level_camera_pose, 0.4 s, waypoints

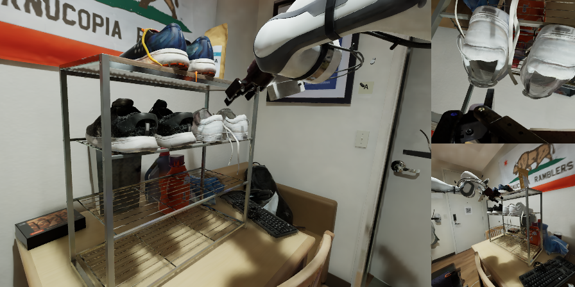R 66 -24 705, -40 59 70, -74 24 -62, 87. Camera 541, 1 16 99, 100 -6 0
R517494426460559570426524438087

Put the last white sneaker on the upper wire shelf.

R520495423461563568428526435086
